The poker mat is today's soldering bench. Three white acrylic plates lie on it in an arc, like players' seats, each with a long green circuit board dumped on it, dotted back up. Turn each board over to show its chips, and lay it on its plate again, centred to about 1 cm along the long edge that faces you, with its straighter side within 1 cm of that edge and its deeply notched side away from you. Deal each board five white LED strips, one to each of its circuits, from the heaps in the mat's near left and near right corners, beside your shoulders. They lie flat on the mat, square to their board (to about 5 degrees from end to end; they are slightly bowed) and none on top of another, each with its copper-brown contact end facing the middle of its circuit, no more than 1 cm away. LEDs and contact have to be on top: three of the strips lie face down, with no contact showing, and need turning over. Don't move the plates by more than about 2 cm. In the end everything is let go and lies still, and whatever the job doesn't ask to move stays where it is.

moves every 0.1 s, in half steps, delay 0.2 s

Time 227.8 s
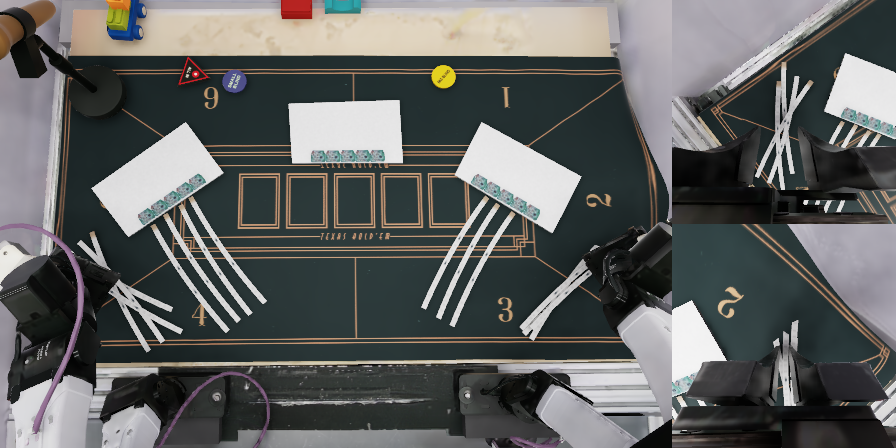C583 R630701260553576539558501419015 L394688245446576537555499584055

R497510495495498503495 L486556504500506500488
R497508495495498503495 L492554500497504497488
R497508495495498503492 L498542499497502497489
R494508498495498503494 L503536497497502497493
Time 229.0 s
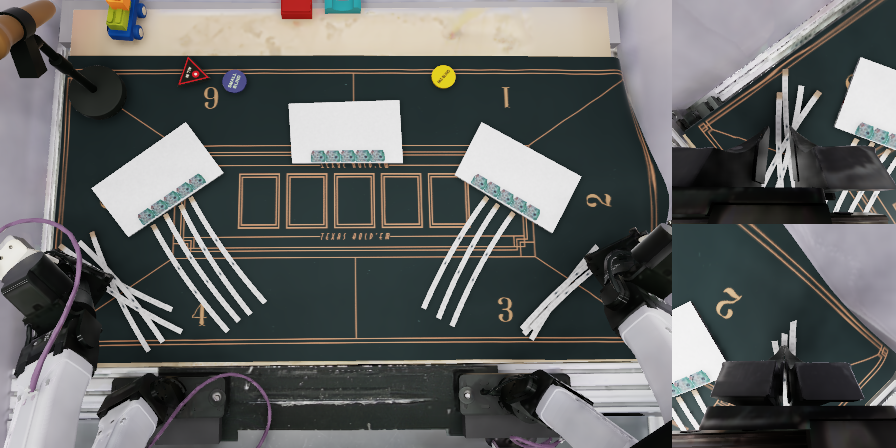C583 R631701260553576538558501419000 L389697247446576536556500583029

R492452512 L512524489
R489438522502506499500 L512522489
R491432543508504494500 L510520488
R496428563515504490500 L510520488
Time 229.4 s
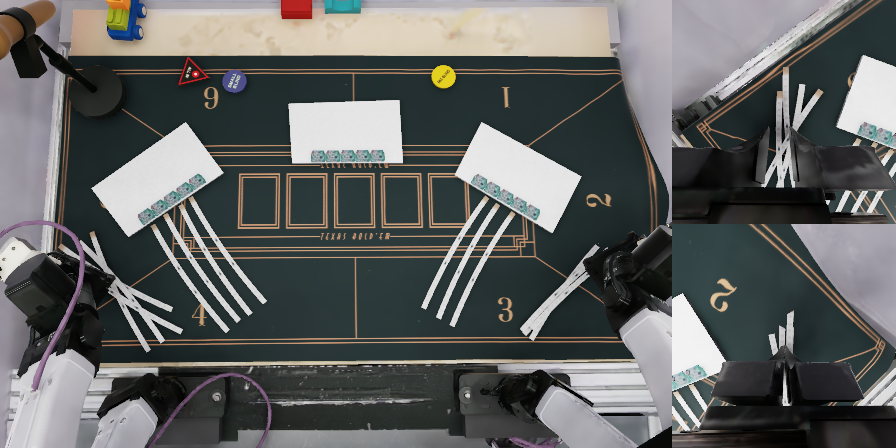C583 R629701257551578536558500418000 L389698247446576537556500583029

R498432570518502487500 L512520489
R501438567520502487500 L512520489
R507440562520502487500 L509516490
R511444564522500488500 L505508497
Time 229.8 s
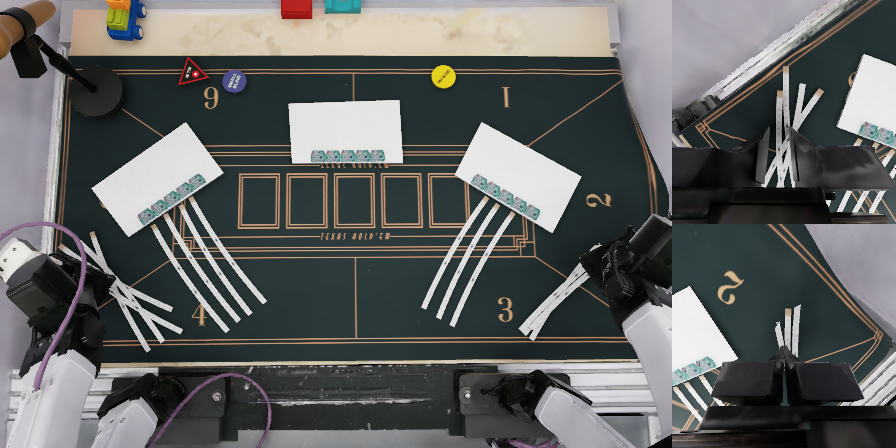C583 R625698258550581531557497418000 L390699246446576537556500583029

R512444566522500488500
R509444569522498488500
R508444571522496488500
R509448567522496488500
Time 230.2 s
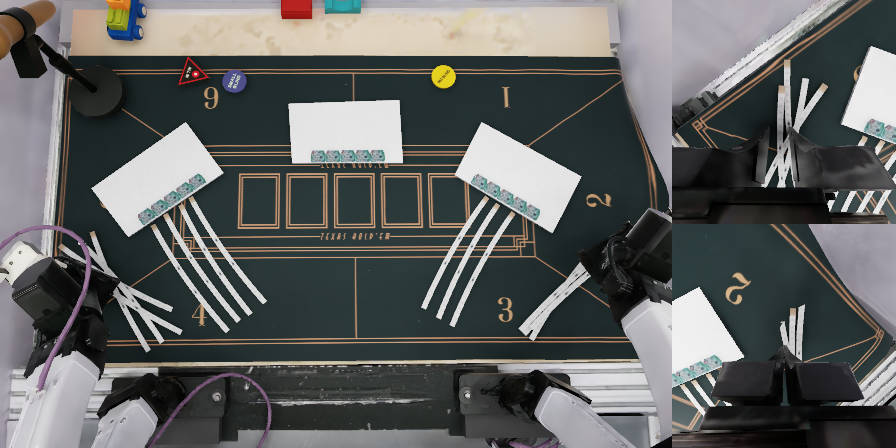C583 R624697260550581531556497418000 L390701245447576537556499583029

R512452560520498487500
R513456556520498489500
R513456556520498489500
R515456554520500489500
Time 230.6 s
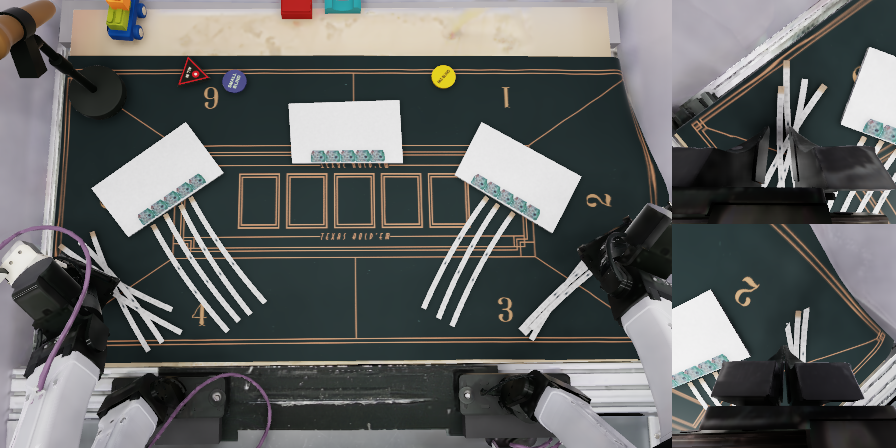C583 R624695262550580533558498418000 L390701245447576537556499583029

R515454554520500489500
R513458550520500489500
R510470536515500492500
R507484519510500495500
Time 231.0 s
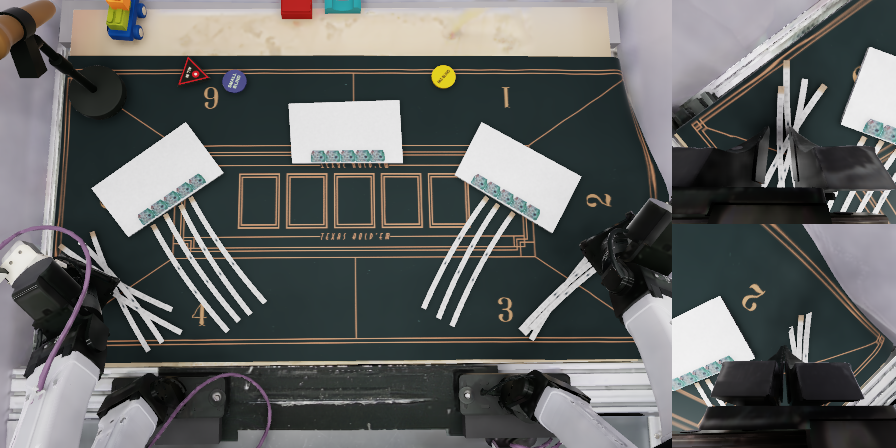C583 R624693265551578536558499419000 L390701245447576537556499583029

R505492510
R503496505
hold
hold
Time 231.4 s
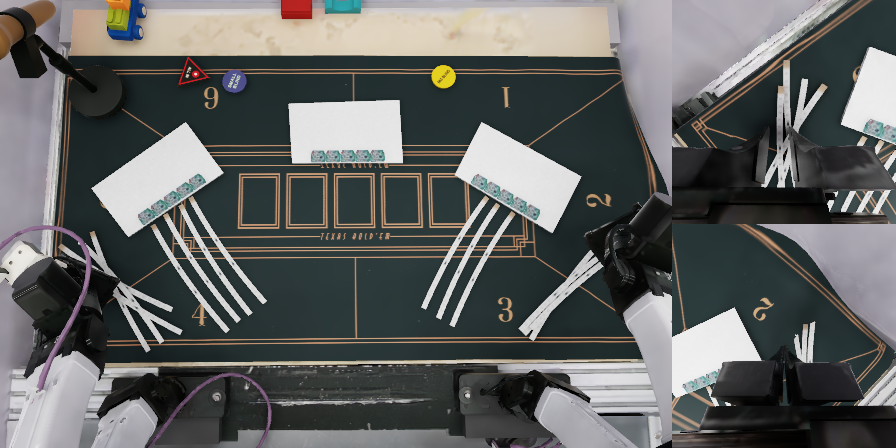C583 R625690269554574540558502419000 L390701245447576537556499583029

hold
hold
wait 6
R494502486495492503540 L501500498498500499494
R486504475493484504540 L501500498498500499494
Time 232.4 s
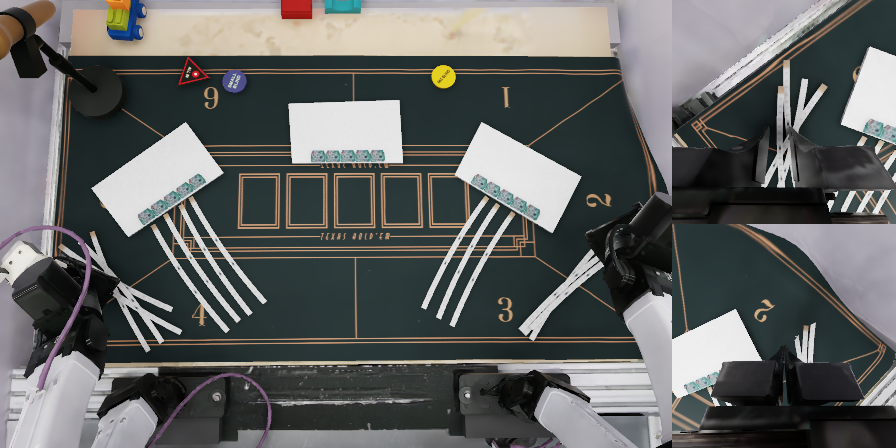C583 R625690269554574540558502419000 L390701245447576537556499583029

R480502448488472507540 L501500498498500499488
R471504423485462508527 L499498502500500500488
R468510403483462508523 L499498504500500500488
R465516398483462508511 L499498504500500500492
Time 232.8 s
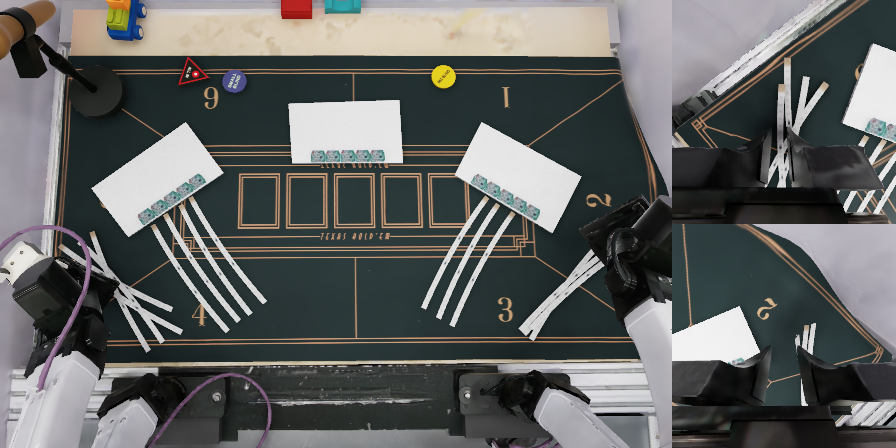C583 R625688269552574543561503421043 L391701245447577536556500583022

R471520421488472507500 L497496503500500500493
R478522439490480505500 L497494503502498501495
R482524463490486505500 L496490505504500501495
R484526477490490505500 L495488509504500501495
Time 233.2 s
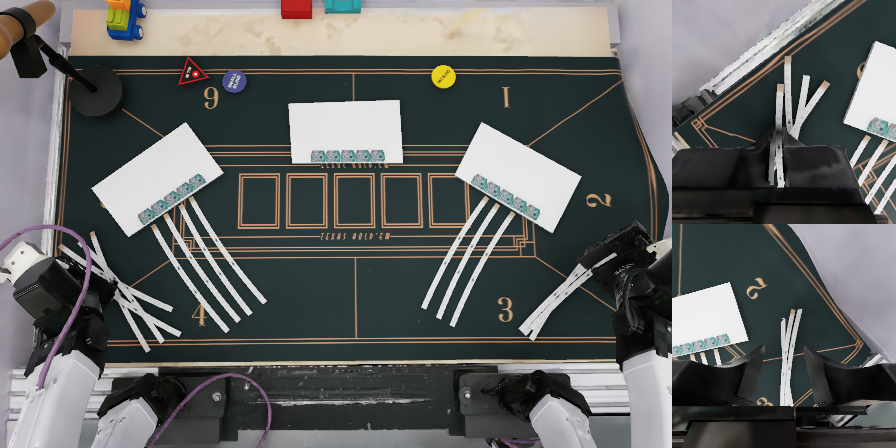C583 R623685257547574548571501429065 L391702245448578536556500583009

R485526481492492506500 L495478509505500504495
R487526482492494506500 L495470509505500504504
R487526482492494506500 L497456510505498504500
R488522484494494507500 L497442512505494504500
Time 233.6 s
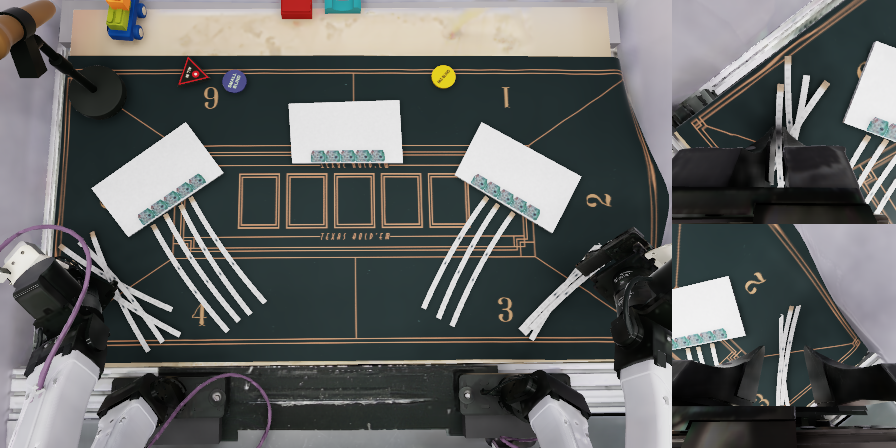C583 R622686254546574549573500432065 L391702244448578535556500583008

R489518486494496507500 L500438523505494504500
R492510491496496505500 L505444526505494504500
R495504496 L507458525504494501500
L506466521504492501500
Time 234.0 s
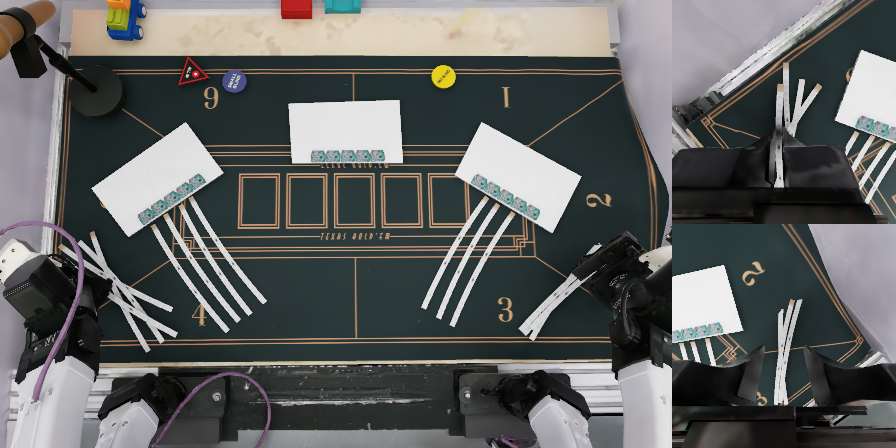C583 R621688252543576548574500433065 L391696246447577536557500582008

L502470521506492502500
L500474523507494504500
L498476522507496504500
L497478524507496504500
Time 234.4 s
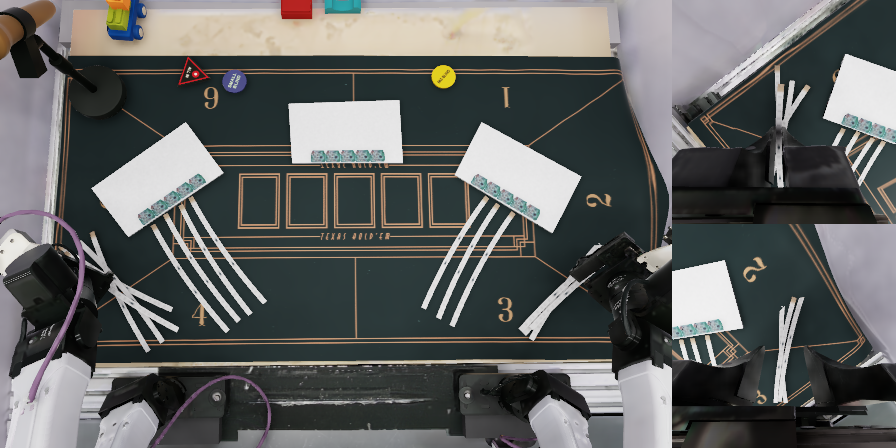C583 R621688252542577548575501434065 L393692248448577536557500582008

L496476528507498504500
L495476526507498504500
L494478521507496504500
L491480516508494502500
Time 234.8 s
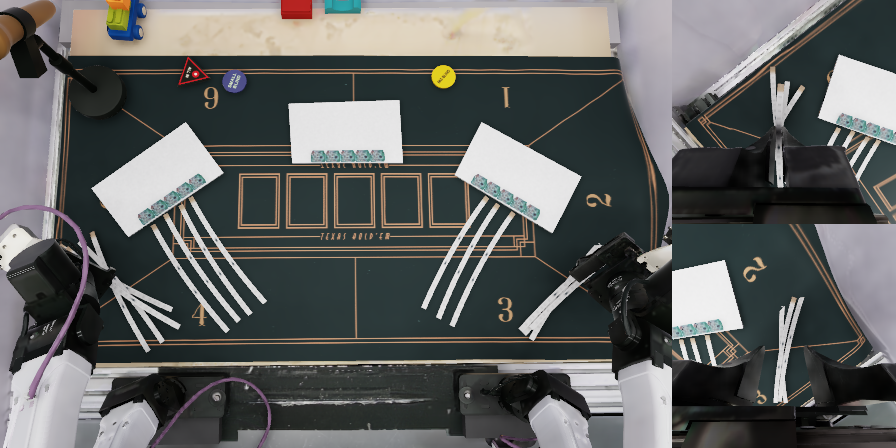C583 R621688252542577548575501434065 L394692250448577537558500582008

L492480514508494502500
L492482514508496502500
L492482512508496502500
L492484512507496504500
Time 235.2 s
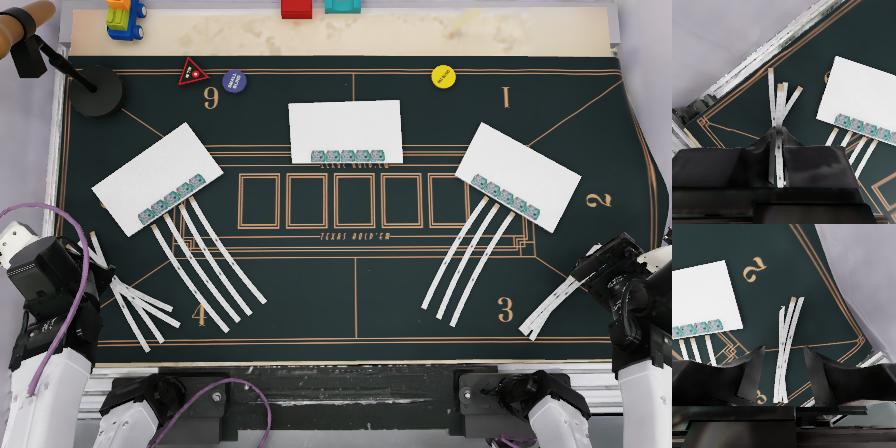C583 R621688252542577548575501434065 L394691251448577537558500581009

L493488508505496504500
L494492505
L498494506
L499496504
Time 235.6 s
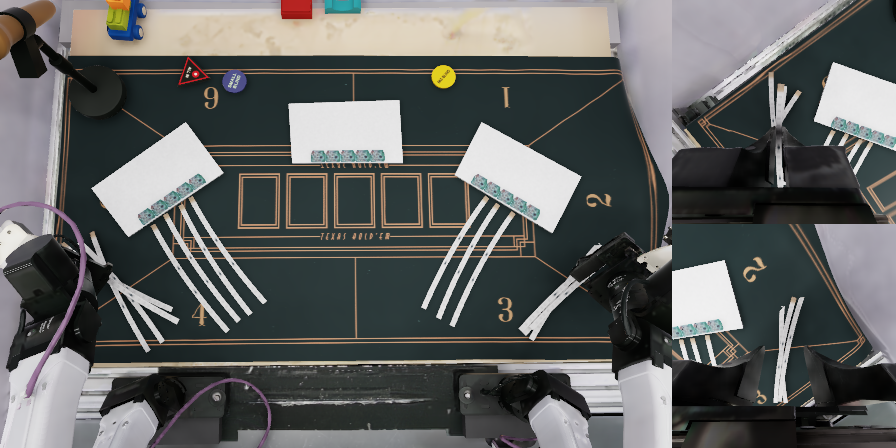C583 R621688252542577548575501434065 L394690252446576538556499583009

L501496504
L499496504
L499498504
hold
hold
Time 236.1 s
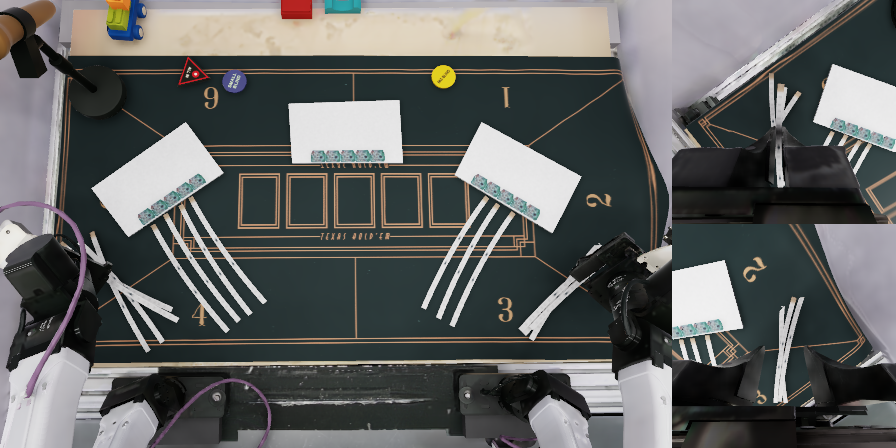C583 R621688252542577548575501434065 L393689252446575538556499583009

hold
hold
hold
R510498507503506497494 L511502505499500498500
